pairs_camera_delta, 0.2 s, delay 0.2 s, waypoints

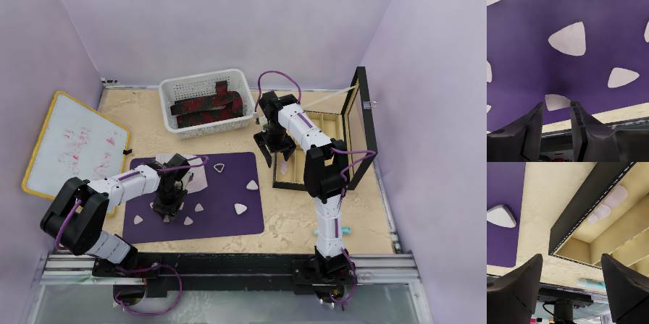R 118 -7 1039, -3 50 86, 91 -35 23, 62. L -249 183 986, -4 50 87, 95 29 -13, 26. Camera 990, 4 -49 -87

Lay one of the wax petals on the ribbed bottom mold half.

R: position x=-1 y=+0 z=+0 rotation rx=+0.0 ry=-0.2 rz=-0.3 grip=+1 | L: position x=+101 y=-25 z=-10 rotation rx=+0.3 ry=-7.4 rz=-12.3 grip=-7
